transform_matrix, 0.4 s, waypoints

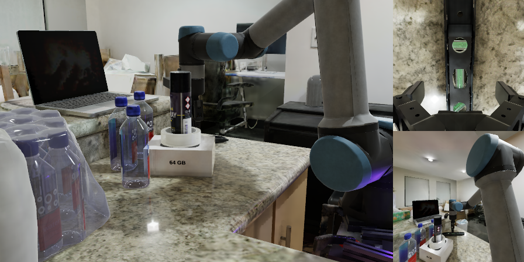R 486 -219 49, 0 0 -100, 47 -88 0, 85. Camera 246 921 325, 19 -95 -24, -98 -19 0
matrix: 0.880 0.474 -0.001 0.486 0.474 -0.880 -0.005 -0.219 -0.003 0.004 -1.000 0.049; gripper: 0.085

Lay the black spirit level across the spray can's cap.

matrix: 0.879 0.477 -0.002 0.487 0.477 -0.879 -0.004 -0.218 -0.004 0.002 -1.000 0.040; gripper: 0.059
